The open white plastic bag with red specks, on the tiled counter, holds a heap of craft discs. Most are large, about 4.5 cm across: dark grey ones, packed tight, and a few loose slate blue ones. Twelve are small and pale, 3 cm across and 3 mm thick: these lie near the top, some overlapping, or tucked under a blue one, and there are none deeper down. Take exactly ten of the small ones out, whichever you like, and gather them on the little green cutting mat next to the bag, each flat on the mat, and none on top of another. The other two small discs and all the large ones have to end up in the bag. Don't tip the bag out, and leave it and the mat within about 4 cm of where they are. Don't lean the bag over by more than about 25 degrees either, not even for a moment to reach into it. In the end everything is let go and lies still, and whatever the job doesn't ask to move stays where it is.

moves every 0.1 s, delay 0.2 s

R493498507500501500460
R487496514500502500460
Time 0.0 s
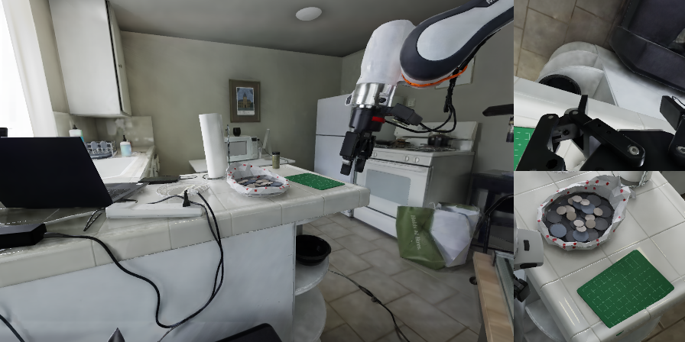C512 R565538388482598503431489429088e675437330

R477493525500504499460
R468490535500505499470
R462490542500506498486
R460491545500507497492
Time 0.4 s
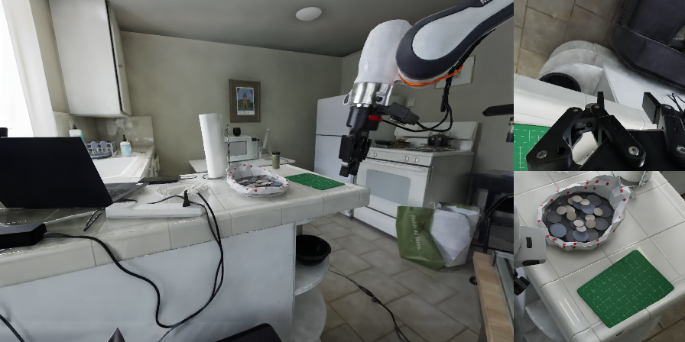C512 R562537391481598503429488430046e672437332

R460491545500507496500
R461491543499507496500
R470492534499506496500
R471491534499506496500
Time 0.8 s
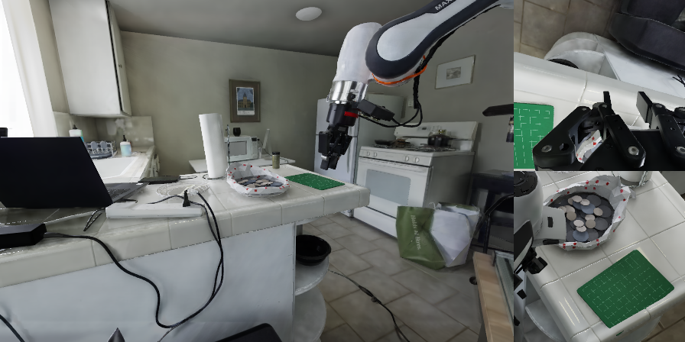C512 R551534402481598504425488435038e662436340

R471489535500507495500
R468487538500508495500
R472489532500507496500
R470490534500507496500
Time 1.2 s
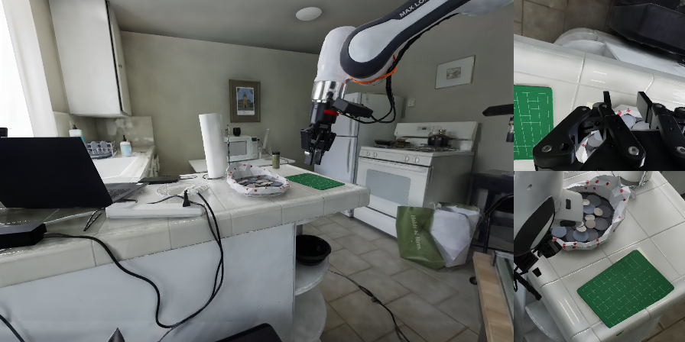C512 R543532411483599504421489440038e652437347

R470491536500507496500
R467489539500508496500
R472490534500507496500
R471490536500507496500
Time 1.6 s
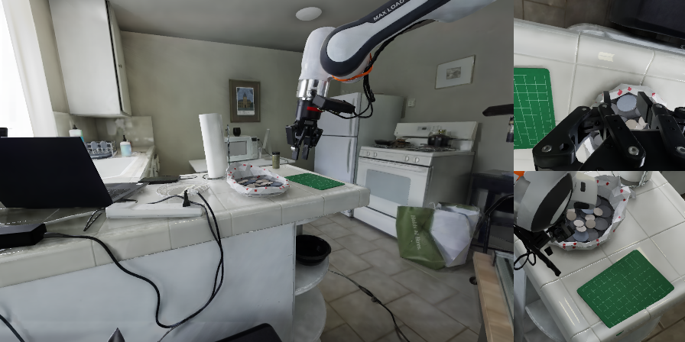C512 R533529420485599505416490446038e643439355

R470490537500507496500
R467488541500508496500
R472490535500507496500
R471490537500507496500
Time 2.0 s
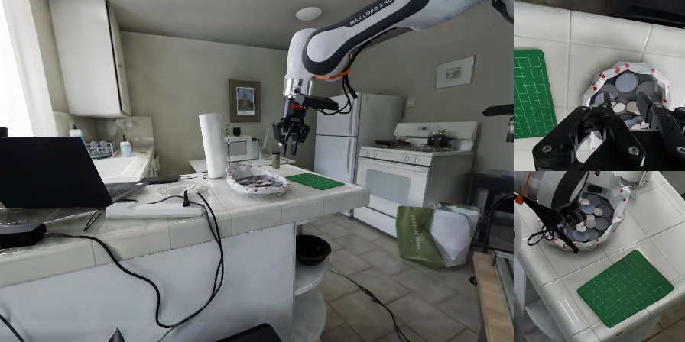C512 R526527428487599505413491451038e636443362

R469490538500507496500
R468488539500507497500
R472490533500506497500
R474491530501505497500
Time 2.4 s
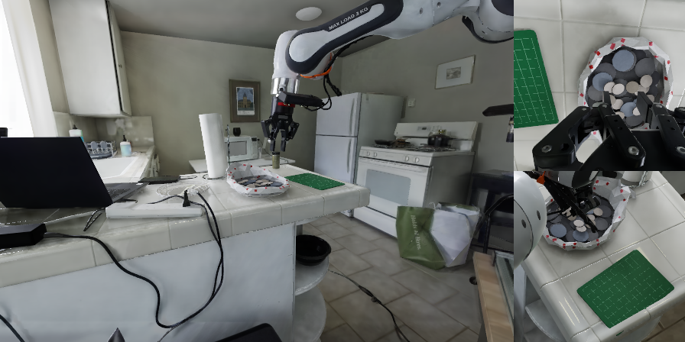C512 R519525437489599504410492457038e628449369

R477492526501504497500
R479492523502504497500
R481492520502503497500
R484493517502503497500
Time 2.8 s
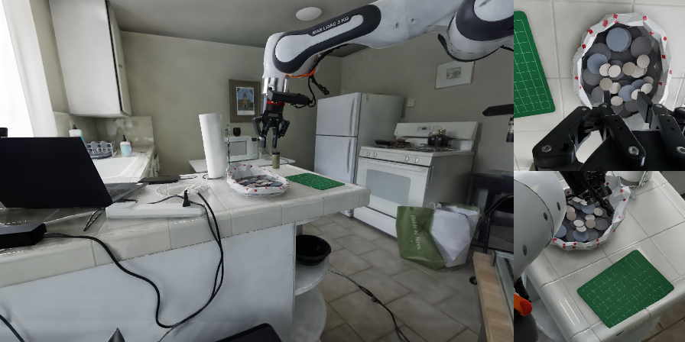C512 R512524444489599504409492460038e620456375

R488494513502502497500
R490494512502502497500
R492494511502502497500
R492494511502502498500
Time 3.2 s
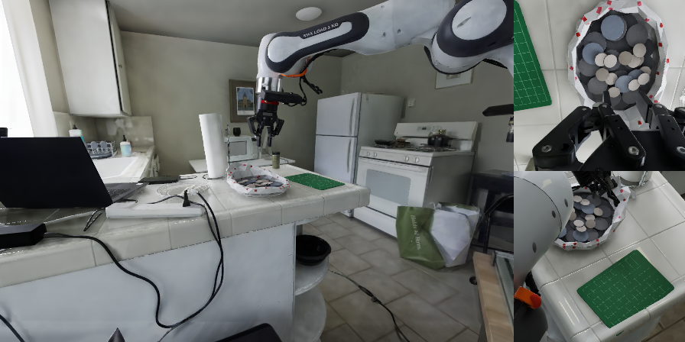C512 R509523447490599503408492461038e615462378

R492494511502502498500
R493495511502502498500
R495495508502502497500
R496496506502502497500
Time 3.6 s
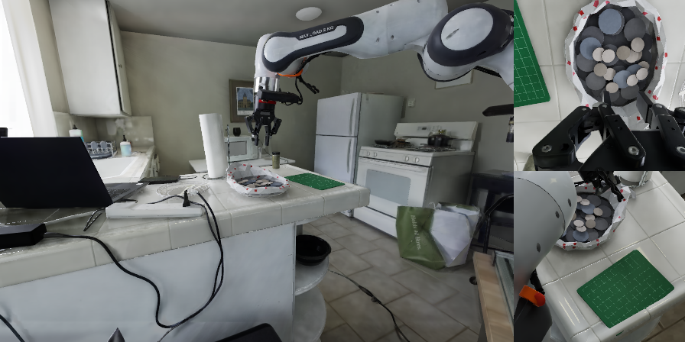C512 R507522449490599503408492462038e613466380

R497496504503501497500
R498497504503501498500
R500497503503501498500
R501496503503501498500
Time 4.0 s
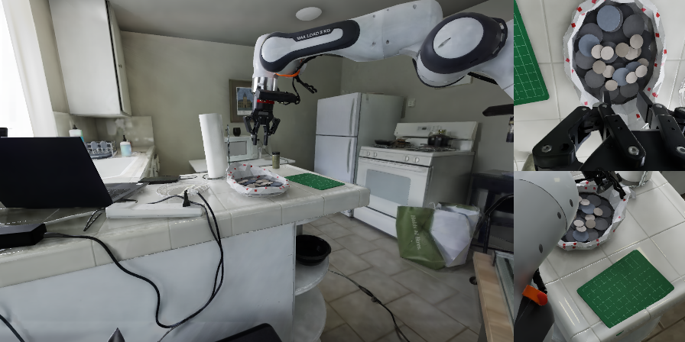C512 R506522450490599503408492462038e611468381

R500497503
R500498501
hold
hold
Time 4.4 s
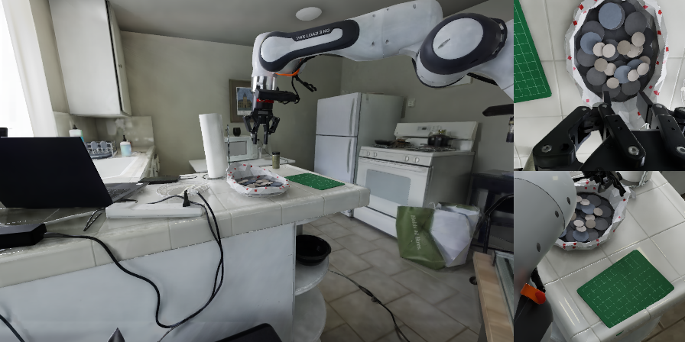C512 R506521450492600506407495463038e610468380

hold
hold
hold
hold
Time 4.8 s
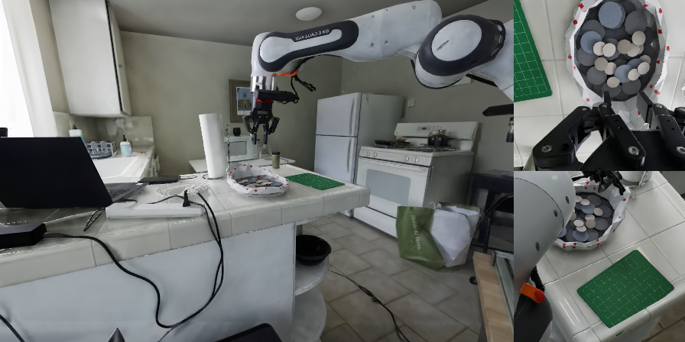C512 R506521451492600506407495463038e610469380

hold
R499505497499493500506
R499512493499487499506
R498517490499479499506
R498521488498475499500
R497522488498472499500
